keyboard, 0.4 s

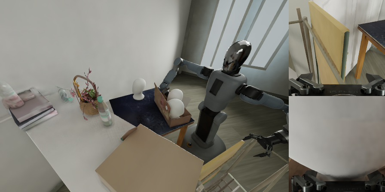R 355 946 1071, 36 46 -81, -91 0 -41, 93. L 659 718 405, -83 56 -4, -5 0 100, 103. Camera 1010, 0 59 80, 100 0 0

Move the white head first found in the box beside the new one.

R> r1 w1 z10
